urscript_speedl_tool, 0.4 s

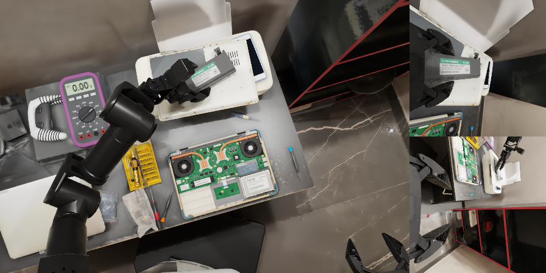R 430 945 -132, -16 57 81, 99 5 15, 92. L -22 998 342, 61 67 42, 50 9 -86, 74. Camera 1142, -2 99 15, 100 2 0

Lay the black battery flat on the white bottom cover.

speedl(in_tool([0.000, 0.000, 0.000, 0.00, 0.00, 0.00]), a=5) # right
rq_move(0) # right
speedl(in_tool([-0.009, 0.002, 0.012, 0.00, 0.00, 0.00]), a=5) # left
rq_move(97) # left
